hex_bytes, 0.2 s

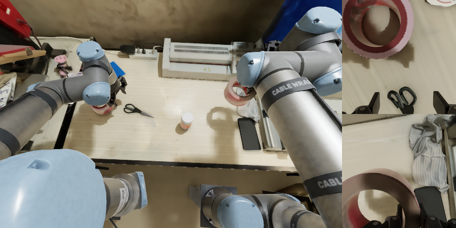R 338 546 327, 0 100 1, 98 0 -20, 25. L -250 676 360, 0 100 0, 46 0 89, 74. Camera 766, 1 92 38, 100 -1 0

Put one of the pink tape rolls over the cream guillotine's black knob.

891AD47F77FB7F8ADCFF680080080080080080026F
